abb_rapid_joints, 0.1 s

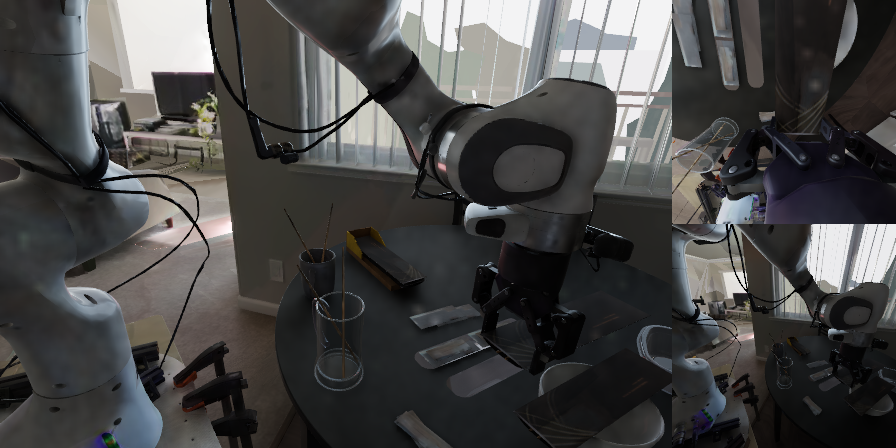R joints -56 15 26 -121 -11 133 165, 488 -288 195, -2 0 -100, -13 -99 0, 78. Camera 52 -504 562, 51 76 -39, 83 -56 1
MoveAbsJ [-55.8,15.5,26.1,-121.1,-10.7,132.6,165.3], vmax, fine, tool0;
g_MoveTo 77.6;

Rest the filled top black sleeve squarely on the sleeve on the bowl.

MoveAbsJ [-53.2,21.9,21.5,-115.4,-12.1,134.9,163.1], vmax, fine, tool0;
g_MoveTo 37.4;
